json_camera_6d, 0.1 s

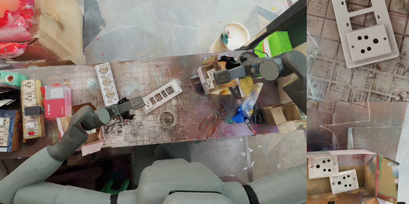R 304 -146 767, -28 -14 95, -27 -94 -21, 70. L -114 30 845, 35 -8 93, 35 94 -5, 69. Camera 927, 1 -10 -100
{"right": {"position": [0.304, -0.146, 0.767], "rotation": [-0.923, 0.313, -0.224, -0.268, -0.940, -0.212], "gripper": 0.070}, "left": {"position": [-0.114, 0.030, 0.845], "rotation": [0.868, -0.343, -0.359, 0.348, 0.936, -0.052], "gripper": 0.069}}

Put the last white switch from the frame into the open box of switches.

{"right": {"position": [0.305, -0.146, 0.767], "rotation": [-0.923, 0.313, -0.224, -0.267, -0.940, -0.211], "gripper": 0.070}, "left": {"position": [-0.093, 0.020, 0.848], "rotation": [0.862, -0.351, -0.365, 0.357, 0.932, -0.054], "gripper": 0.070}}
